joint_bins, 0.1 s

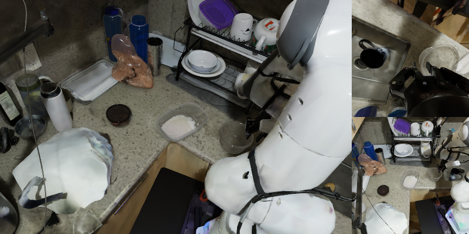R joints -3 9 -2 -150 20 156 -34, 416 -26 75, -3 15 -99, -16 98 15, 39. Camera -264 151 855, 64 14 -76, 32 -94 9

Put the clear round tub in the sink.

128 130 129 128 129 130 127 115
